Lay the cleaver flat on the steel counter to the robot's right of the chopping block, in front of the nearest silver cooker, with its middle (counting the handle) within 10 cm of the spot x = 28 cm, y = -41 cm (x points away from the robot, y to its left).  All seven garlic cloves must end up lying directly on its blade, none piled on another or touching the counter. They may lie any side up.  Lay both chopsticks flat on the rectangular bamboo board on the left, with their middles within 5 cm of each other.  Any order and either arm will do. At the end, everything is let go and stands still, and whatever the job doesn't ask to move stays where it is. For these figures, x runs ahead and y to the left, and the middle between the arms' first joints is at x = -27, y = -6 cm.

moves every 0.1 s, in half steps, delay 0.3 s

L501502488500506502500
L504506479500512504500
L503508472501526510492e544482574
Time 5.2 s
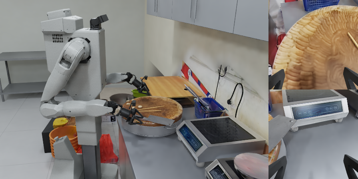C520 R513683609592537490490498401089e356671632 L529681732580559489490495401089e386672773

L508504477503534512492e566466610
L509504485505540514491e580452632
L509506489507544513500e591438639
L507506485509548513493e601426640
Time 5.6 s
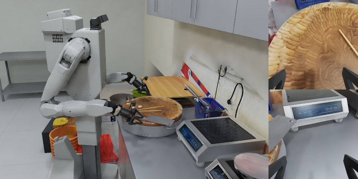C520 R513683609592537490490498401089e356671632 L528681727575562479478494403081e390670781

L507506485510550515500e613412641
L507506487512554517493e625400640
L509504489514556517500e637386635
L509502493516558516493e646376626
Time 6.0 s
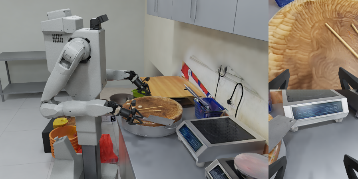C520 R513683609592537490490498401089e356671632 L528682723565567465457494410072e403662799

L510502495518560516500e650370613
L512500499520562514494e651370597
L516498500520562514500e647376579
L516498502521562512493e643384562
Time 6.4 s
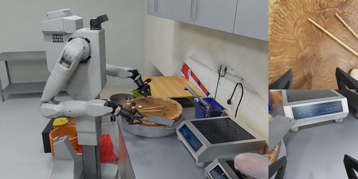C520 R513683609592537490490498401089e356671632 L527684718550573453436494423063e417651813

L516498502523564512495e641392546
L516498500525568511493e640398534
L518498500527572509495e639404522
L518498500529576509493e642410511
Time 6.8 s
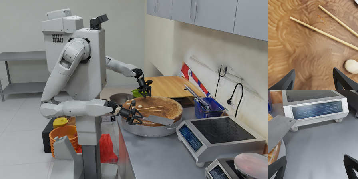C520 R513683609592537490490498401089e356671632 L527685714533578447419495441054e433640820

L518500500531580509500e643414501
L518500500533584509493e644420491
L518500500535588506495e645424483
L518500498539590506493e646428475
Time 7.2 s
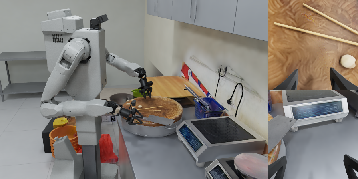C520 R513683609592537490490498401089e356671632 L526686711522581446410495456046e442635822

L520500498541594504500e647432467
L520500498542596502493e647436459
L522498498542598500500e644440451
L522498496544600497493e641446445
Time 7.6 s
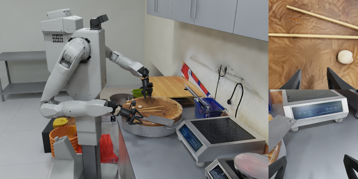C520 R513683609592537490490498401089e356671632 L526686709509585448403497477037e452630820

L521498494544600495500e636450440
L524496496543598491494e628454438
L525496493543596487500e622458435
L527494491541592486495e610462436
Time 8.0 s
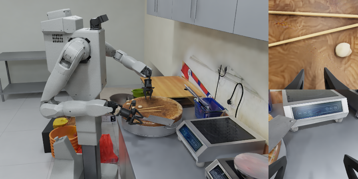C520 R513683609592537490490498401089e356671632 L526688707496589455400498504027e463627817

L527492487537586484500e600468437
L528490483530578483500e584472441
L528488479522566484500e569478449
L523486473512552485500
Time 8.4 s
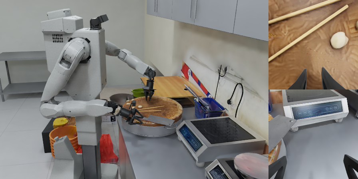C520 R513683609592537490490498401089e356671632 L526689706486595473410498543021e475623810

L517488474507540489500
L508496479507536491500
L508500483507536489500
L508500481505538487500
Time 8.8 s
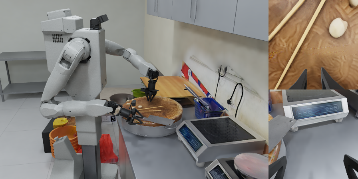C520 R513683609592537490490498401089e356671632 L529688701489599491437499577021e486620802

L510496481505538487500
L509496471503536488500
L507500469503534490500
L507504471501522494500
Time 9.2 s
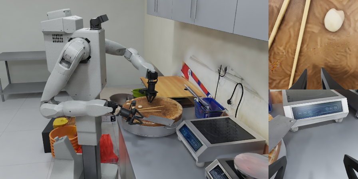C520 R513683609592537490490498401089e356671632 L529690700494600498456500590021e489620799

L506506477500510496500
L506506481
L507508487500504498500
L507508489
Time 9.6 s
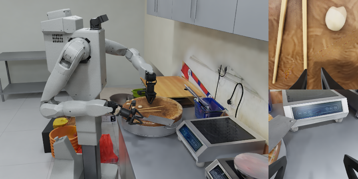C520 R513683609592537490490498401089e356671632 L529691695499600500472500596021e491620796

L505510493
L506512495
L504510498
L502506498
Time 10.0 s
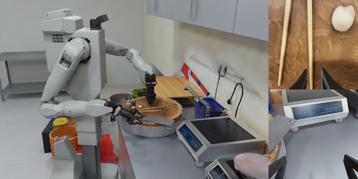C520 R513683609592537490490498401089e356671632 L530692694500600499474501596021e492620794

L504500498
L506500497
L504500498
L504498498
